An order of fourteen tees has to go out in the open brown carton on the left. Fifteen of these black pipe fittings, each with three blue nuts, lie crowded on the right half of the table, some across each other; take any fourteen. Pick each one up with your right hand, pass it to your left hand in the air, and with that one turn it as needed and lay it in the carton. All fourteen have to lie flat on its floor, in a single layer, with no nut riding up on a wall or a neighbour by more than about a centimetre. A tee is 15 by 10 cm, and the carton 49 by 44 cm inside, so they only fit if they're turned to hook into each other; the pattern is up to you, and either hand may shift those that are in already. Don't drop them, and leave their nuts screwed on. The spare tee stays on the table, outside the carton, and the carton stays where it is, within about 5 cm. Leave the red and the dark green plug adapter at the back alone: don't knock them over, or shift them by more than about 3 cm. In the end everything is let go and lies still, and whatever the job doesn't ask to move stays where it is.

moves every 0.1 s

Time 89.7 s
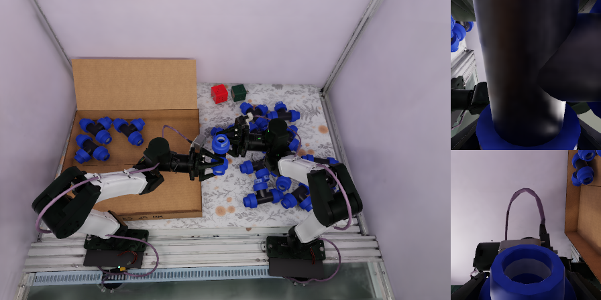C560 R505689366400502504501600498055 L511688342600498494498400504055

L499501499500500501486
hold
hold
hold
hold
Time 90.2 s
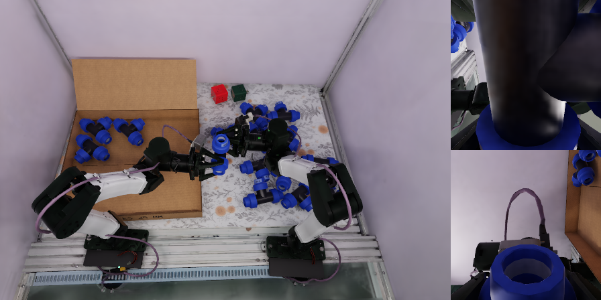C560 R505689366400501504501600498055 L511688342600498495498400503055

L499502499
L499502499
L499502500
hold
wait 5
R500501500499500500540
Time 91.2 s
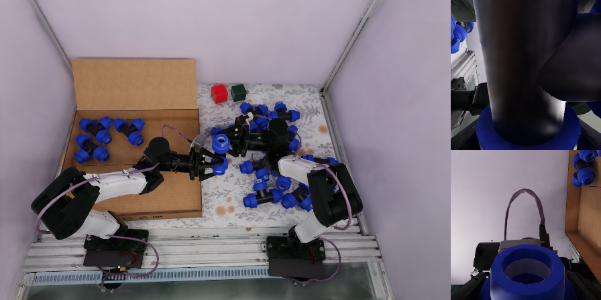C560 R505689366400501504501600498058 L511688342600499495499400503055

R500501500499500500540 L500502499
R500501500499500500532
L500495499502500497490
L500491500504500496490
L500491500504500496490
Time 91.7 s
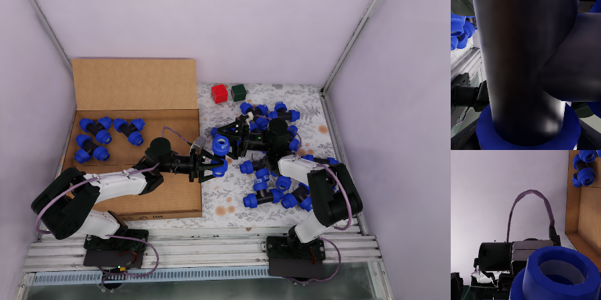C560 R505689367400501505501600498092 L511690342600501495502400508055

L500491501504500496490
R515501500 L489492501504500497490
R530501500 L479495501503500498490
R536503512506505498500 L472500510502497501490
R535506521511509496500 L470501520503493502490
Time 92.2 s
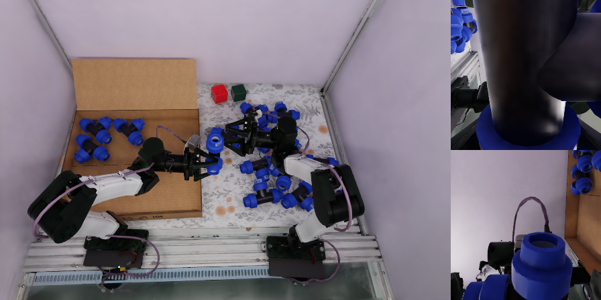C560 R514688371401501510501600500092 L506689344600499498499400504055

R520509515511507495500 L479501518503494503490
R515513520512508492500 L484508524502492506490
R516513529514511490500 L486513529501490509490
R521514538517514487500 L485514537502487511490
R525518543518517484500 L484512543504485512490
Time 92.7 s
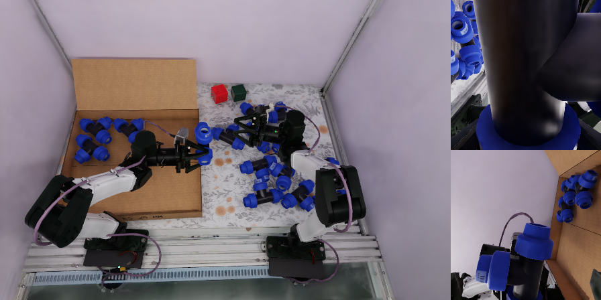C560 R520688379402505521508598516093 L499692352600505508504400504055

R525526541516516481500 L483510545505484513490
R525531539515515479500 L482513545505484514490
R527535535513514477500 L479517544503484516490
R529536533513513475500 L477520543502484517490
R530536529512511474500 L475522541501485518490
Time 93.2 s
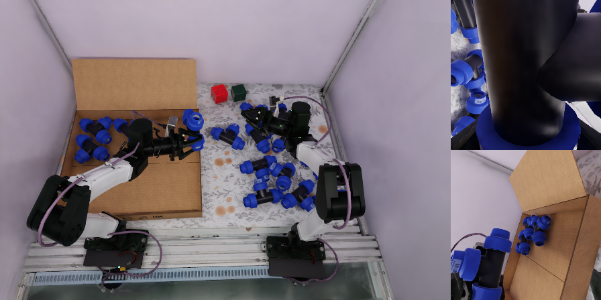C560 R531693394412519544536587534093 L491695369594518530519402500055

R531535527511509472500 L473523539501485518490
R532536523510507471500 L471524535501487519490
R533537520509505470500 L470524533501488520490
R534538515507503469500 L468523529500489521490
R534538512506501469500 L466522527499490521490
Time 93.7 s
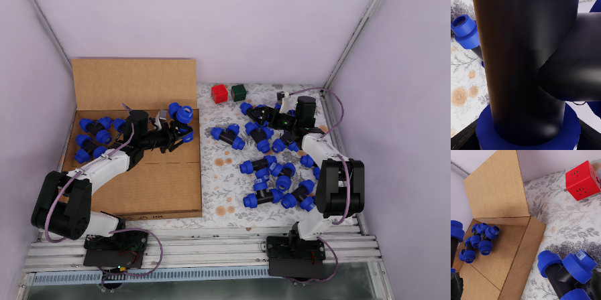C560 R542700404426537556563566541093 L481703380582536545538408504055

R535538508504499468500 L464522523498491522490
R535537505503498468500 L463522521498492522490
R535536501502496468500 L462523517497493523490
R535536497500494468500 L461523513496494523490
R535535494499492468500 L460522510495495523490
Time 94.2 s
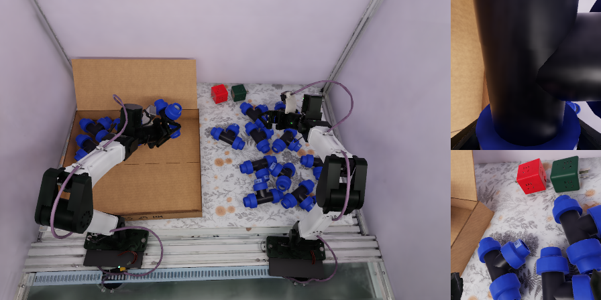C560 R555707407442556559581536546093 L468709388566554553558419511055

R535534492497490468500 L459521507494496523490
R534534488495488469500 L458520503492497523490
R534533485494487469500 L457520500491498523490
R533532481492485470500 L457519496490500523490
R533531478491484471500 L457519492489501523490
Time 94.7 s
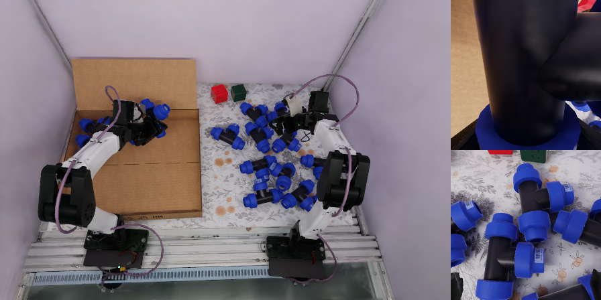C560 R568713406458573554583507555093 L454715390547571552575436519055

R532528476490483472500 L457518488488502522490
R532527474489482473500 L457516485487502522490
R530526471487480475500 L458515482486503521490
R530524470486479476500 L458513479485504521490
R528523467484478478500 L459512476484505520490
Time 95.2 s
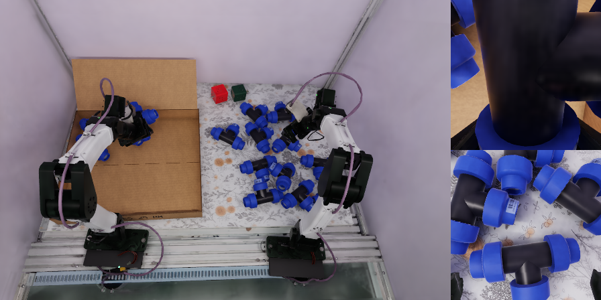C560 R580717401474586543571486569093 L439719387529585544587458524055

R528522465484477479500 L459511473482506519490
R526520462482476480500 L460510470481507518490
R525519461481476481500 L461509468480507517490
R524517460480475483500 L463507464479508516490
R523516459480475484500 L465505462478509515490
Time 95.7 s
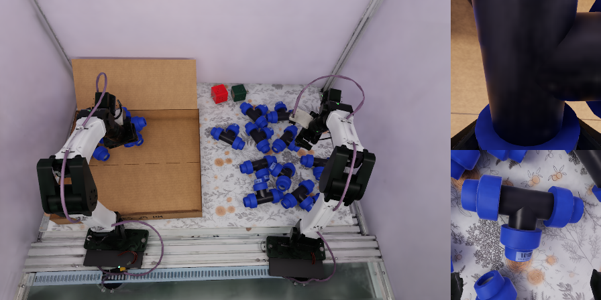C560 R590719393487595528548481586093 L425722381513595529595479523055

R516515465482481489500 L475504468482507511490
R514514466482481491500 L477503468482507509490
R512512469483482493500 L480503468483507508490
R512511469483483494500 L480501469483506507490
R508511472485487496500 L484500474485505505490
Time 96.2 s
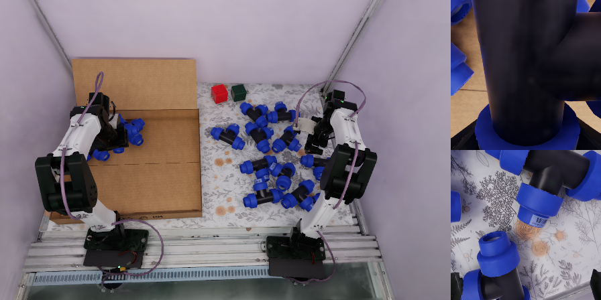C560 R596720387495599516529486595093 L418723375504598517598493518055

R506512474486489497500 L487501475486504504490
R504513476486490498500 L489502477486504503490
R504513477487490499500 L490503476486504503490
R504513477487491499500 L490503477487503503490
R503512477487491499500 L491502477487503502490
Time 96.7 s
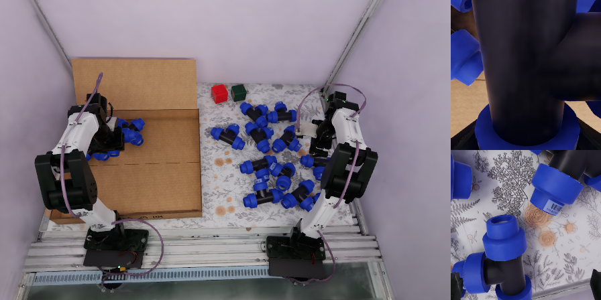C560 R599721384499599511520490597093 L415724372501599511599497515055

R503512477487491499500 L491501478488502502490
R502513477487492499500 L491502477487502502490
R501512479488494500500 L494501479488502501490
R500511481489496501500 L496500481489501501490
R498510482489497502500 L498500482490501500490
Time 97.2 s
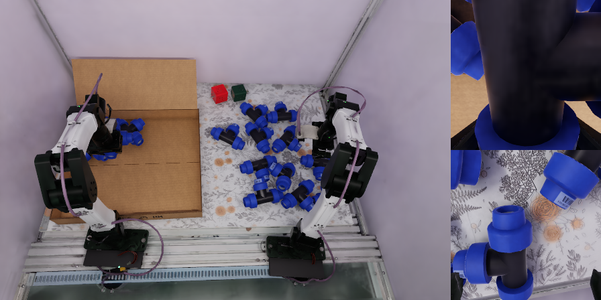C560 R601722382501600507513493599093 L412725370499600507599500513055

R497510483490497502500 L498499483491500500490
R497510483490498502500 L499499484491500499490
R497509484491498502500 L499499484491500499490
R497508485492498502500 L499499485492500499490
R497506489494499502500 L500499486493500499490
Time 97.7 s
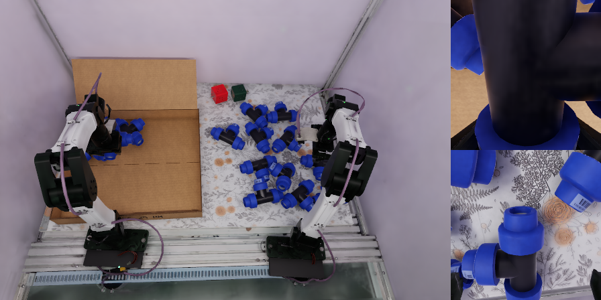C560 R601724380500600501511499599093 L412724369499600504599501513055

R498503492496499501500 L501499488494500499490
R499502495 L501500491496500500490
R499502498 L501500495
hold
hold
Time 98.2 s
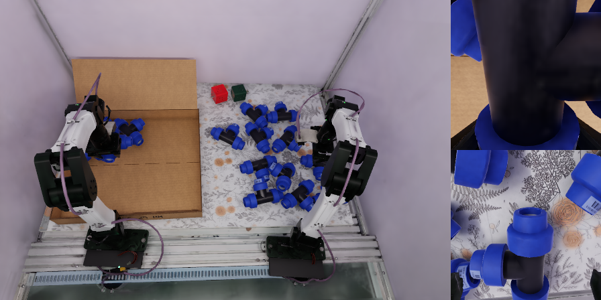C560 R600724378499600499511502599093 L412724366499600499599501512055

hold
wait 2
R501507500501500500487 L501506503501501500490
R502514501501500500487 L501511504
R502520501502499500490 L501518505502502500490
R503522505503499500500 L501525504
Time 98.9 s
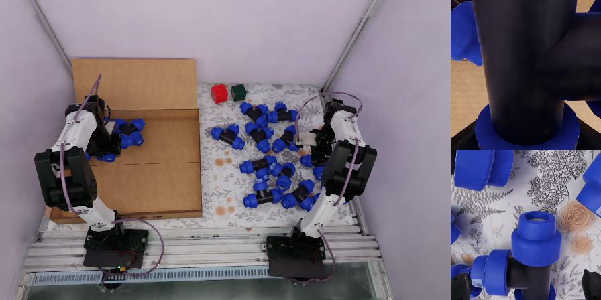C560 R600728377499600497510503599080 L412726367499600500599501512055

R503523507504499499500 L501529502
R503523508504500499500 L501528503
R502523508504500499500 L501527504
R502522509504500499500 L501527504
R502521509504500499500 L501526503
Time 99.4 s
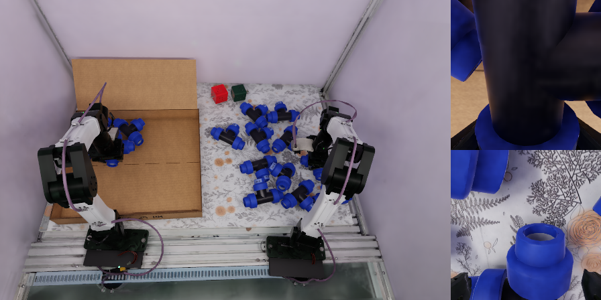C560 R600738376499600497510503599080 L412735366499600500599501512055

R502519509503500500500 L501524503
R502516508503500500500 L501520503
R502510508503500500500 L501515503
R501508506503500500500 L501513502
R501507505503500500500 L501513501
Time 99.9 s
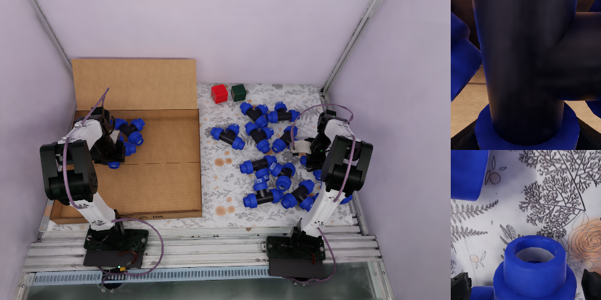C560 R601743377499600498510502599080 L412739367499600501599501512055

R501508504 L501515500
R500510504 L501516499
R501510505 L501515499
R501507505 L501512499
R501504505 L501509499
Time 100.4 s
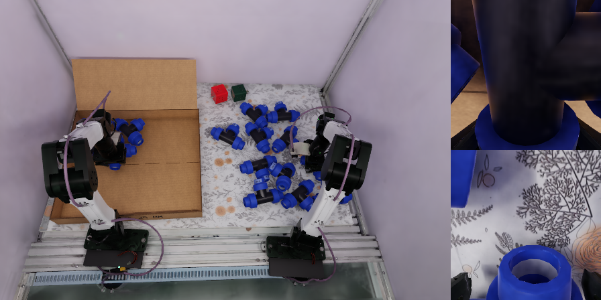C560 R601746377499600498510502599080 L412742367499600501599501512055

R500501504 L502507499
R500500503 L502507498
R500500502 L502506498
L502506497
R500499502 L501505497
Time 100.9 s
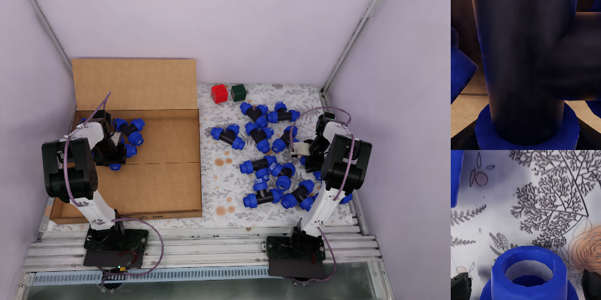C560 R601747378500600499510501599080 L412743367499600501599501512055

R499498501 L501504499
R499499501
R499499500
R499499500
hold
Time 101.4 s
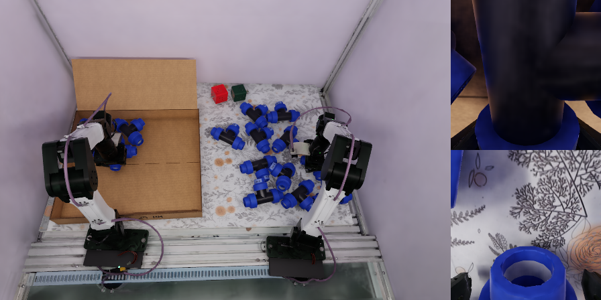C560 R601747378499600500510501599080 L412744367499600502599501511055

hold
hold
R500499500500500500461 L500500499499500500514
R500499500500500500461 L500500499499500500508
R500499500500500500474 L500500499499500500507
R500499500500500499487
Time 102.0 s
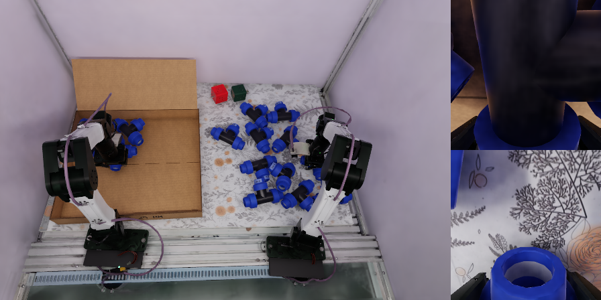C560 R601747378499600500510501599055 L412744367499600501599501511063

R500499500500500499487
R500499500500500499487
hold
R501489500 L500486499
R501479500 L500474499
R501465500 L502457501501499500500
R501451502 L503443503504499500500
R496437510506504500490 L513439507509499496500
